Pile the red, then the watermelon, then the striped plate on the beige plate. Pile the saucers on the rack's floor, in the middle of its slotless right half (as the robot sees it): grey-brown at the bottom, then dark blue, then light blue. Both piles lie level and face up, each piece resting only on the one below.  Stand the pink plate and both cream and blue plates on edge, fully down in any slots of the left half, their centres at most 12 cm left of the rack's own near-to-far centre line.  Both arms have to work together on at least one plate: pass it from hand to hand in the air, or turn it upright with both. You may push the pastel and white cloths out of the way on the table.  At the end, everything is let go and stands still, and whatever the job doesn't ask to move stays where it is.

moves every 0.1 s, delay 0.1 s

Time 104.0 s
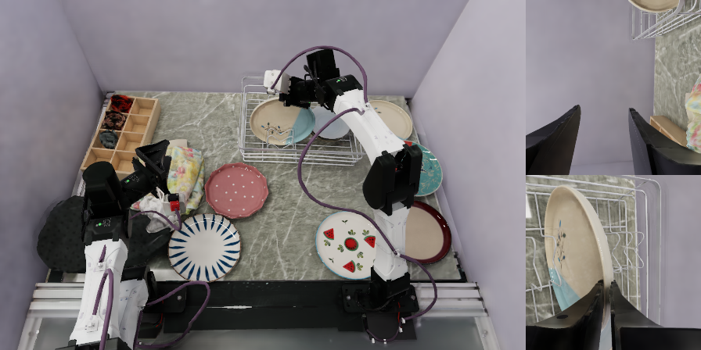C559 R523687431438564545507446584009 L452670369569512571500599484050

R498501500
R498502500
R498502500
R499502499
hold
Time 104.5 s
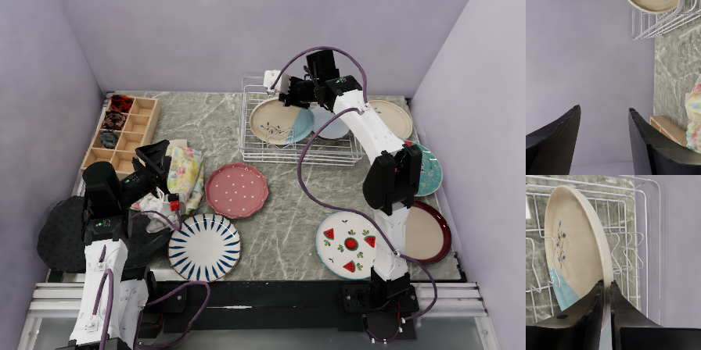C559 R523687431437563546507446584009 L452670369569512571500599484050

hold
R500500498
R501500497
R501500497
R501500497
R501500497499500499514
R501501497499500499509
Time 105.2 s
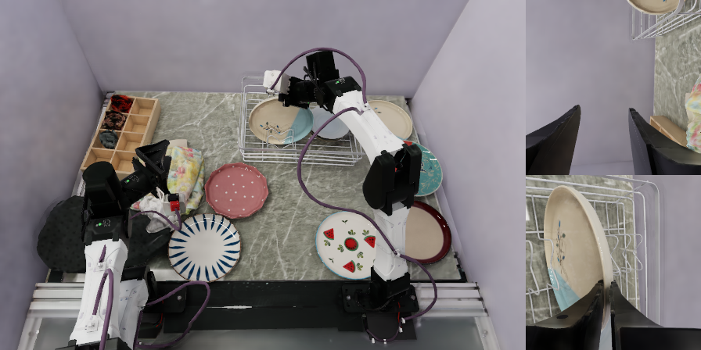C559 R522688431437562546507445583009 L452670369569512571500599484050

R501500495499500499518
R501501493498500499508
R502498489497500498509
R503497486497500498500
R505490479496500498500
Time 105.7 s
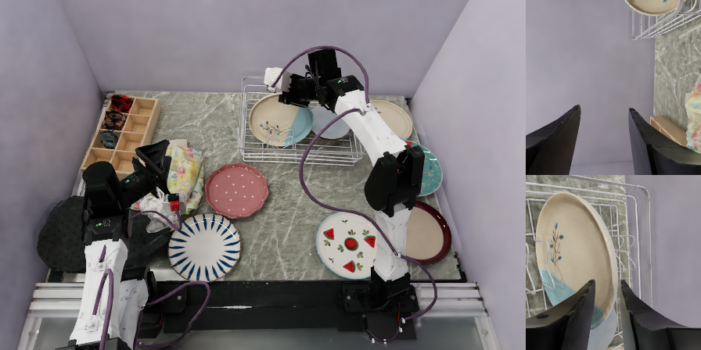C559 R523683431436559549508442581029 L452670369569512571500599484050

R508484474495501497500
R526489466495510492500
R543499460496519488500
R561515459499529485500
R570523464504535484500
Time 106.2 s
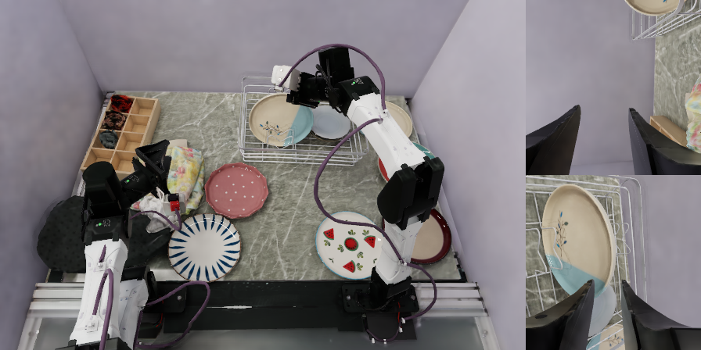C559 R532674419445562556514440579029 L452670369569512571500599484050

R571531471509536485500
R570536474511536486500
R568539474513534488500
R567538474514534490500
R566536475516533491500
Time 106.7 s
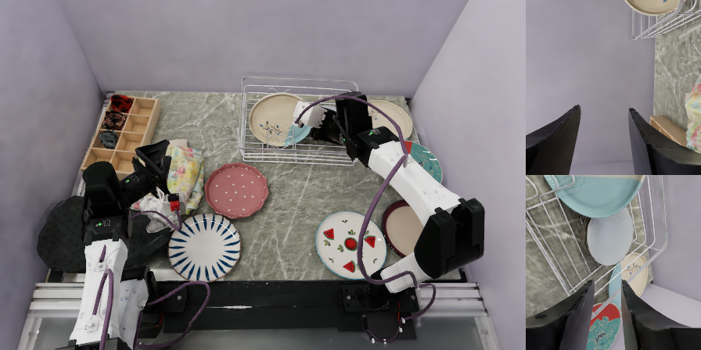C559 R558688402479561577530430564029 L452670369569512571500599484050

R566535477517534492500
R567538479516534493500
R568541479515534493500
R567544481512532493500
R566544482510531492500
